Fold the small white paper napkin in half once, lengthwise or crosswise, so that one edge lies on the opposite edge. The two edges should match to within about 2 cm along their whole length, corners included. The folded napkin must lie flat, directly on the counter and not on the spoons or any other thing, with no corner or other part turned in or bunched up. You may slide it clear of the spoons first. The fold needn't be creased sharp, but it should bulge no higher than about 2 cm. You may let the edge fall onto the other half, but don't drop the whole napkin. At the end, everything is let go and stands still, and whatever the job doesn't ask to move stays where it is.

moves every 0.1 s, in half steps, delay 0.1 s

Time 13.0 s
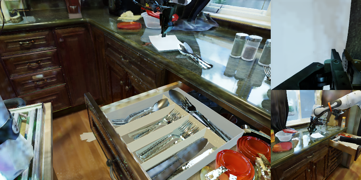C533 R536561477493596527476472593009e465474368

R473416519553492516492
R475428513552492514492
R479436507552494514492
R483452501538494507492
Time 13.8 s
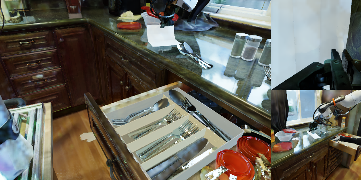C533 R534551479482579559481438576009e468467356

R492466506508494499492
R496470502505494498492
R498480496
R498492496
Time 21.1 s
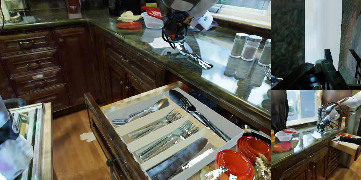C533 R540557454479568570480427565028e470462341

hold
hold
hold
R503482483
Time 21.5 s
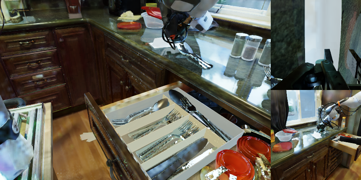C533 R540557455479568570480427565028e471462341

R508466468
R512440453490502498500
R511418442480502494500
R506390445465502490540
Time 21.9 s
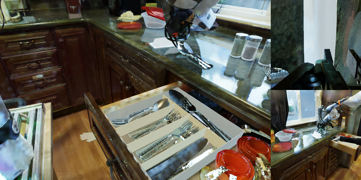C533 R542554452479568570480427565028e469461340

R498372452457500487540
R492402468466502489540
R491440480479502492540
R492484482488502497540
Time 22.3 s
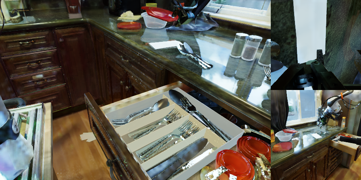C533 R543537448482579559476439575052e462455340

R497510479491502500532
R500516480492502501523
R499514483494502501514
R495510489496502500505
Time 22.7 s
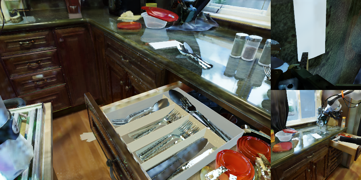C533 R543535446483581556476441577086e460454340

R495504494
R497500497
R497498499
R497496499
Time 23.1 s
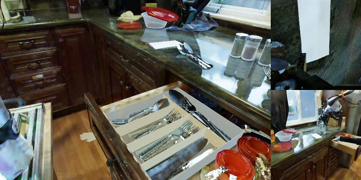C533 R543537446483582555477442578088e460454340

R497496499
R499496498
R499496498
hold
hold
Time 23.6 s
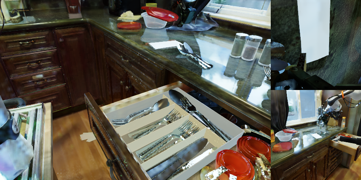C533 R542536445483582555477443579088e460453340

hold
hold
hold
hold
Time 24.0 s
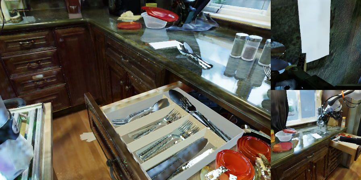C533 R542536445483582555477443579088e459453340

hold
hold
hold
hold
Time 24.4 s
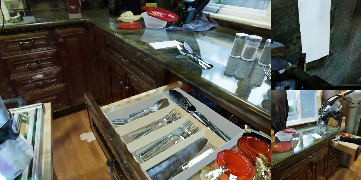C533 R542536445484582555477443579088e459453340

hold
hold
hold
hold
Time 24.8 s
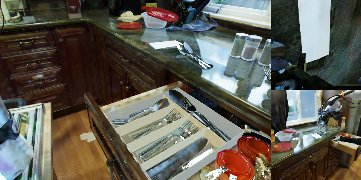C533 R542536445484582555477443579088e459453340

hold
hold
hold
hold
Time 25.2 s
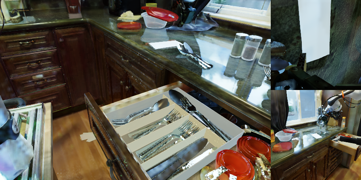C533 R543536445484582555477443579088e459453340

done
